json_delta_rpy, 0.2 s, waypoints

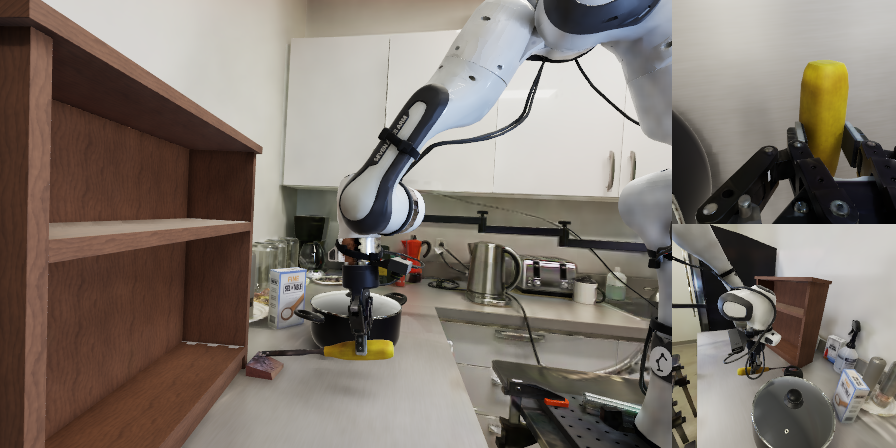R 483 -108 88, -11 10 -99, 9 99 9, 34. Camera 424 530 354, 19 -98 -4, -98 -20 5

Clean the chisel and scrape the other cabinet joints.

{"arm": {"position": {"x": 2.7, "y": -3.5, "z": -10.0}, "rotation": {"roll": 0.4, "pitch": -0.2, "yaw": 0.8}, "grip": 0.00}}
